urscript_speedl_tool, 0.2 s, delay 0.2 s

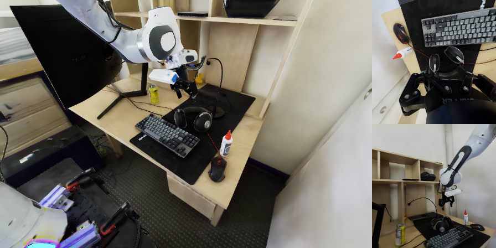R 1 354 587, 25 97 2, -69 16 70, 88. Camera 555, 0 65 76, 100 1 0

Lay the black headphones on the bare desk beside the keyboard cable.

speedl(in_tool([-0.021, -0.013, 0.032, 0.03, 0.03, -0.01]), a=5)
rq_move(0)
